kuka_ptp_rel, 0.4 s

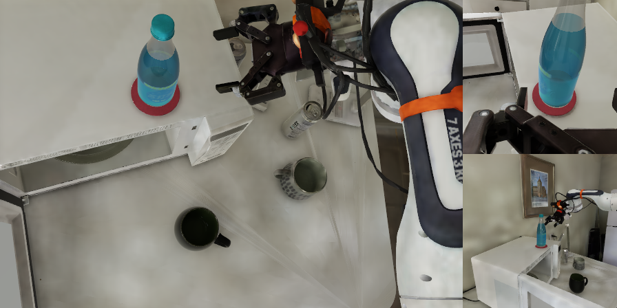R joints -29 45 34 -53 35 91 84, 741 80 451, 1 85 -52, 100 0 2, 88. Camera 454 196 982, 24 -23 -94, -6 -97 23

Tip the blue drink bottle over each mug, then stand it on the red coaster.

PTP_REL {A1 -0.18, A2 -0.17, A3 0.10, A4 -0.41, A5 0.17, A6 0.13, A7 -0.13}
